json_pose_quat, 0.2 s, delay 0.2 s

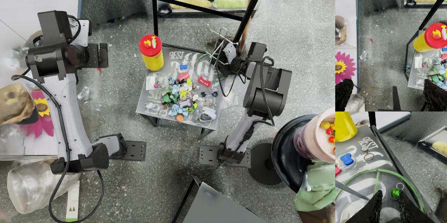R 409 -158 25, 42 77 -49, 83 -54 -14, 25. L 273 261 318, 46 2 -89, 3 -100 -1, 94. Camera -30 -17 982, 20 4 -98, 6 -100 -3
{"right": {"position": [0.409, -0.158, 0.025], "rotation": [0.293, -0.775, -0.378, -0.413], "gripper": 0.025}, "left": {"position": [0.273, 0.261, 0.318], "rotation": [0.007, -0.971, -0.015, -0.239], "gripper": 0.094}}

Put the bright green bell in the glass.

{"right": {"position": [0.417, -0.154, 0.016], "rotation": [0.273, -0.784, -0.377, -0.410], "gripper": 0.024}}
